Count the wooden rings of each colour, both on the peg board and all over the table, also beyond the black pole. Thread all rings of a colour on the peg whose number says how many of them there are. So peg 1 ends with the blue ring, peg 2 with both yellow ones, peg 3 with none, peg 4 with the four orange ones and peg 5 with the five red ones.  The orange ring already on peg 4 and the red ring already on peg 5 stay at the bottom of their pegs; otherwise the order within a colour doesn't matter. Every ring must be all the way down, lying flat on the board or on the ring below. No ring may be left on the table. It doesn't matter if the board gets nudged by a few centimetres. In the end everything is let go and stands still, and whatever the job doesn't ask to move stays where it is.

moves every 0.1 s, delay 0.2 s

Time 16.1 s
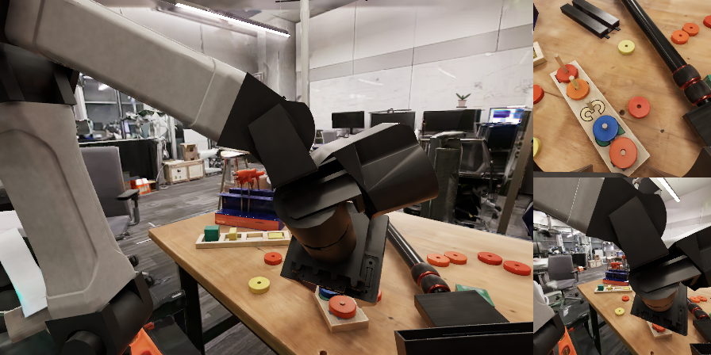C512 R522557334536568564586502449058

R505511503
R504510502
R505509501
R504510501
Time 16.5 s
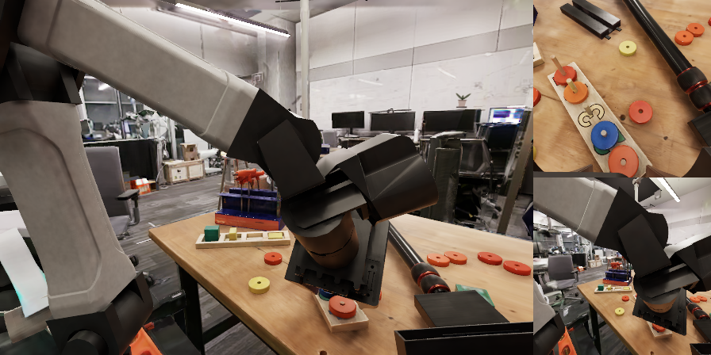C512 R523560336536567565587502450058

R504510500
R503510500
R503508499
R502508498497502500500
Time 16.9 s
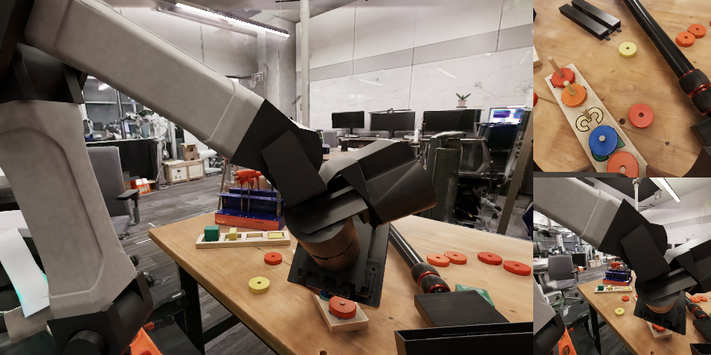C512 R524561338536566566587502450058

R502507496497502500500
R501507495497502500500
R501506495497502501500
R501506495497502501500
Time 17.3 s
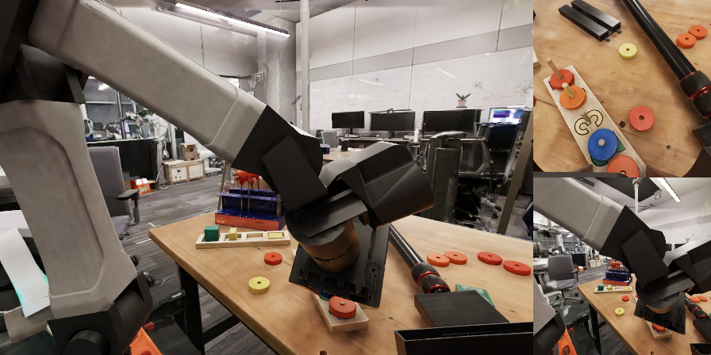C512 R525562339536566566587502450058

R501505495497501501500
R500503496
R500502498
hold
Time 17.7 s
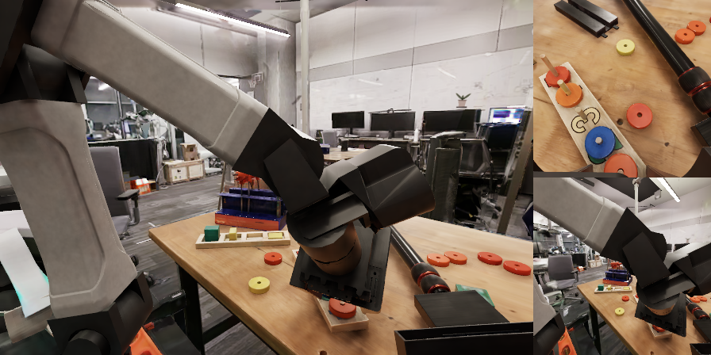C512 R525563338537568564586502449058

hold
hold
hold
R499500500500500500460
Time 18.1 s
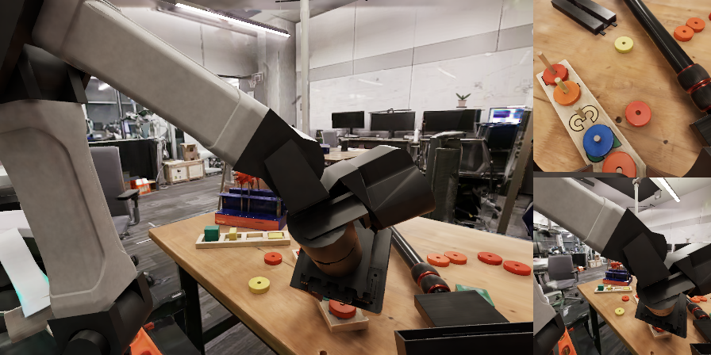C512 R525563337537568563586501449058

R499500500500500500460
R499500500500500500460
R500500500500500500468
R499500500500500500468
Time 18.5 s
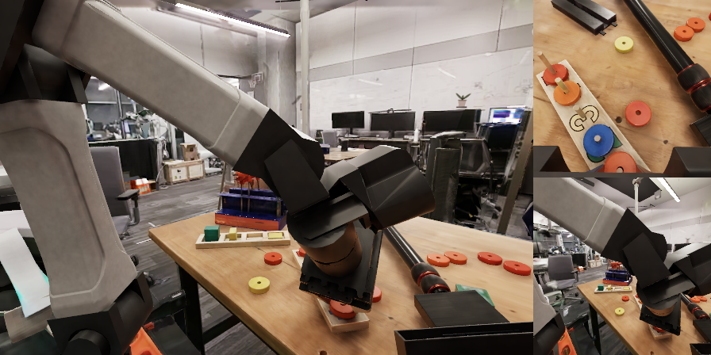C512 R525563337537568563586501449032

R499500500500500500468
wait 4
R500490500
R500479500
R499464503
R499450506500502499490
R498449519499506496490
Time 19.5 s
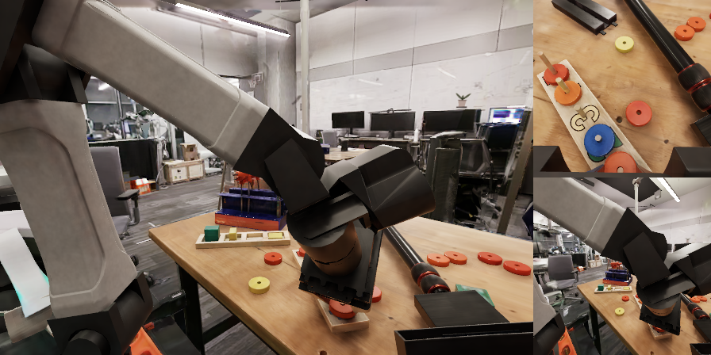C512 R524563337536569563586502449032

R493455530499511496490
R489467535499514498490
R492478535499519498490
R497486533498522497490
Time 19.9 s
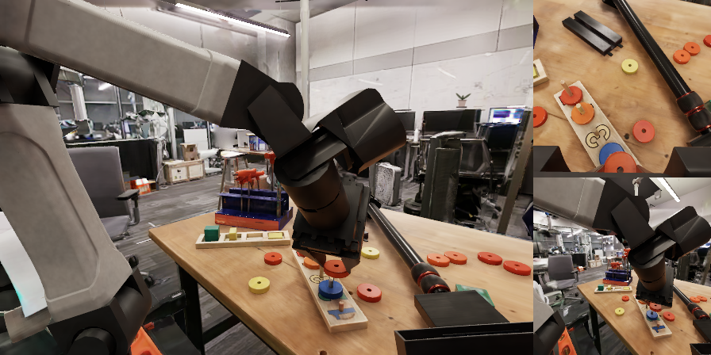C512 R523551345539568561585497448032

R499491529499523497490
R504491525500523496490
R508491519500522495490
R509490515501520494490
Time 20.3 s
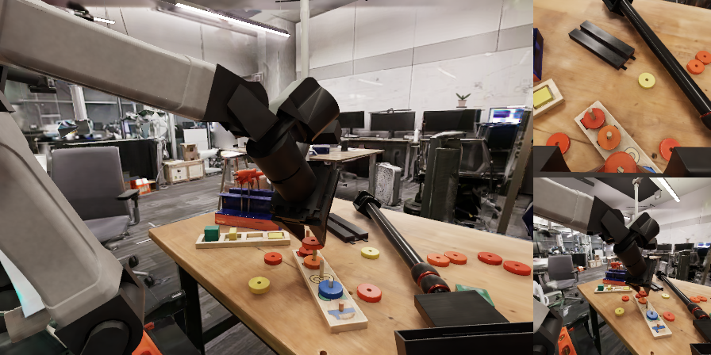C512 R517549358545571554580494440032

R509491510502515495490
R509497506503513497490
R509501505503511499490
R507504506503509500490
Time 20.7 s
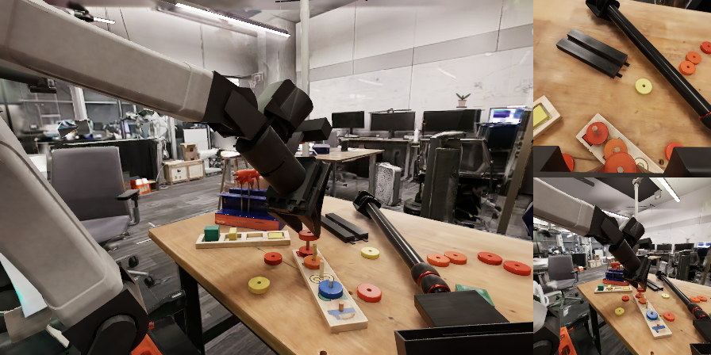C512 R518548364555570546571490430032

R506504508503506500490
R506504507504506500490
R506504506504505500490
R506505507505505500490
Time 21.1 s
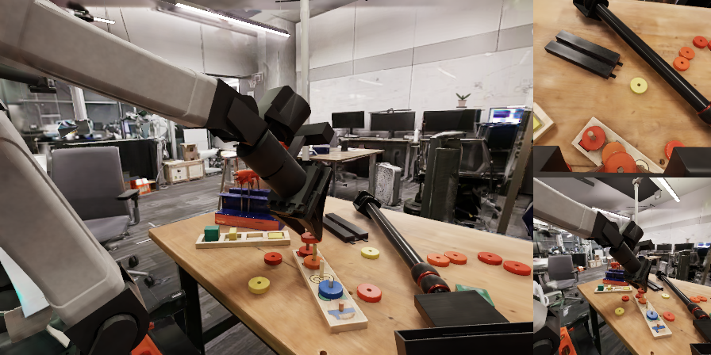C512 R518550365558570542566491425032

R506503506504504500490
R505500506504503500490
R505497505503502499490
R504496505503502499490
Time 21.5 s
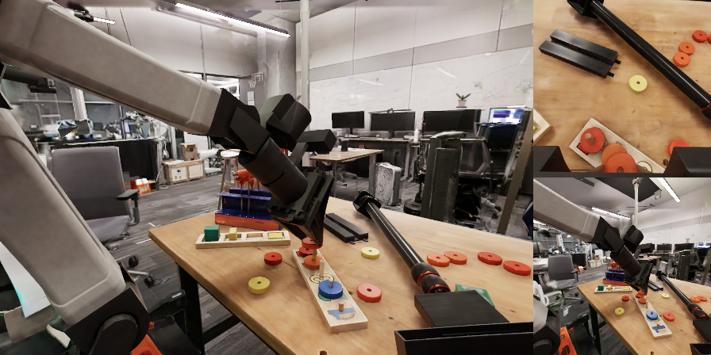C512 R519552365558570542564492424032

R504497504503502499490
R503497504
R503498504
R502499503
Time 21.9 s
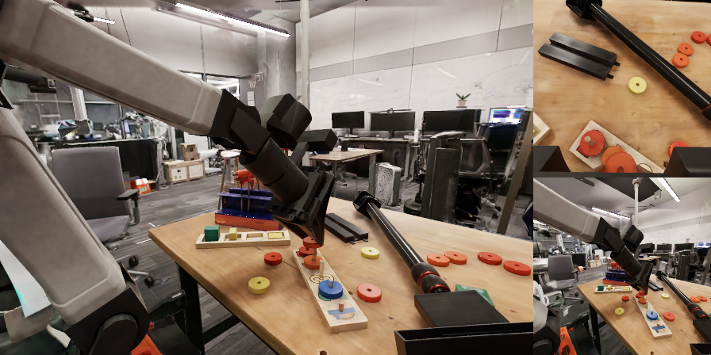C512 R519552365559569542563493423032

hold
hold
hold
hold
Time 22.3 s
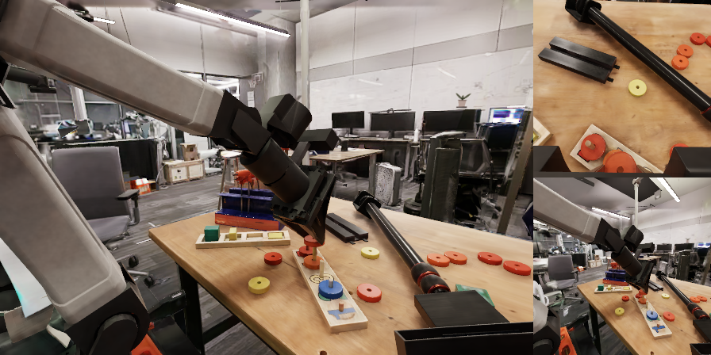C512 R520552366560568542562494422032

R500501501501500501490
R501502502502502502490
R501503503502502502490
R501503503502502502490
R501501502
hold
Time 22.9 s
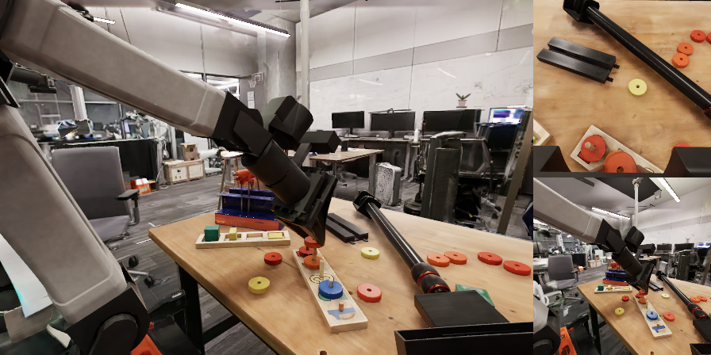C512 R520553367559569542561496421032

hold
hold
R500500501502501501490
R499500502503503502490
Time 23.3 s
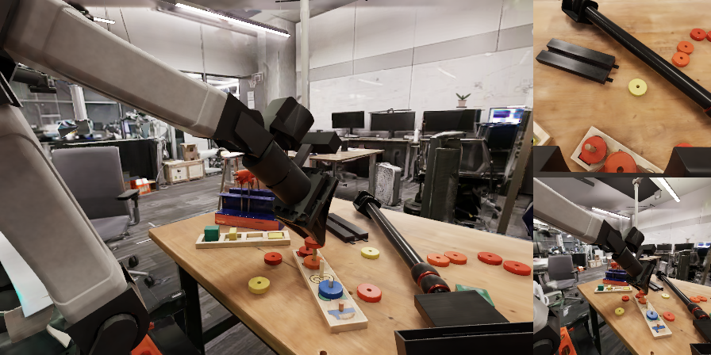C512 R520553367559569542560497420032

R499501502503503502490
R499501501502502502490
R499502500
R499503500
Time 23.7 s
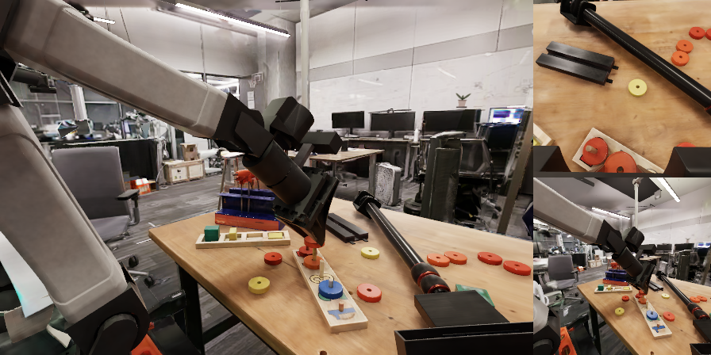C512 R520553367559568542558500419032

R499504500499500501490
R499505500
R499505499
R499504499499500502490
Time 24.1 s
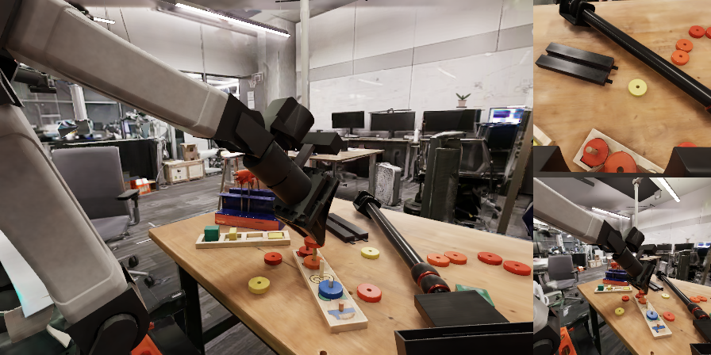C512 R520553368559569542558500418032

R499504499
R499505499
R498505499
R498504499
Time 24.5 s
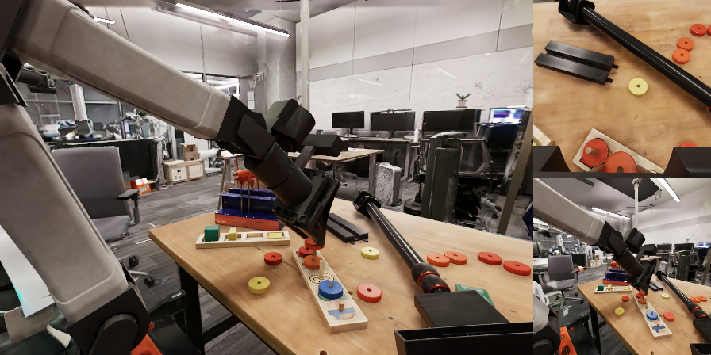C512 R520554368559569542558500418032

R498503498
R498503498
R498503498
R498503498
R498503498
R498503499
R499503499
R499502499
hold
